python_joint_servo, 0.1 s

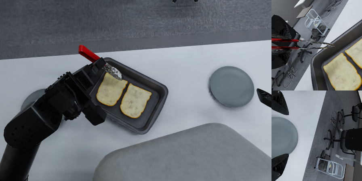R joints 4 -7 -46 -129 32 46 94, 377 -433 221, 73 34 -59, 41 -91 -1, 92. L joints 0 35 -5 -134 -76 -30 -65, 469 163 237, 74 -22 -64, -20 83 -52, 23. Camera 146 38 870, 32 -1 -95, -3 -100 0
right.servo_j([0.065, -0.126, -0.802, -2.245, 0.550, 0.807, 1.632])
right.gripper.move(0.092)
left.servo_j([0.002, 0.616, -0.088, -2.335, -1.334, -0.524, -1.136])
left.gripper.move(0.023)

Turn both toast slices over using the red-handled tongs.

left.servo_j([0.135, 0.593, 0.071, -2.298, -1.204, -0.368, -1.138])
left.gripper.move(0.000)
